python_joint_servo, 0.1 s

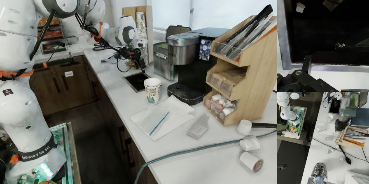R joints 19 24 11 -106 -16 139 40, 604 321 89, 21 0 -98, 0 100 0, 88. Camera 195 -554 480, 34 80 -50, 90 -44 -9
arm.servo_j([0.335, 0.411, 0.192, -1.847, -0.281, 2.422, 0.704])
arm.gripper.move(0.088)

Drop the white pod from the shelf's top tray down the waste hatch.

arm.servo_j([0.319, 0.225, 0.229, -1.931, -0.222, 2.318, 0.680])
